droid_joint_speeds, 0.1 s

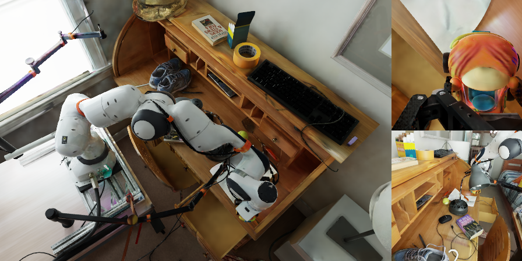R joints -30 59 -31 -77 41 123 54, 447 -559 254, 6 10 -99, 78 -62 -1, 75. Camera 85 -674 1446, 28 42 -86, 83 -56 0

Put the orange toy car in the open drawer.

[-0.10, -0.11, -0.02, -0.23, 0.01, 0.03, -0.20, 0.61]
